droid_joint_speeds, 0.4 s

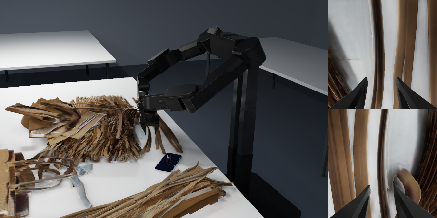R joints -49 51 72 -81 -43 50 40, 401 -250 62, 4 33 -94, 99 -10 1, 38. L joints 60 -6 -86 56 43 -53 -56, 442 -27 44, -5 -13 -99, -95 31 1, 44. Camera 982 1691 839, -32 -88 -34, -94 34 0

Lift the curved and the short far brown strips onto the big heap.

[0.08, -0.04, -0.07, 0.06, 0.11, 0.02, -0.06, 0.61, 0.00, 0.00, 0.00, 0.00, 0.00, 0.00, 0.00, 0.55]
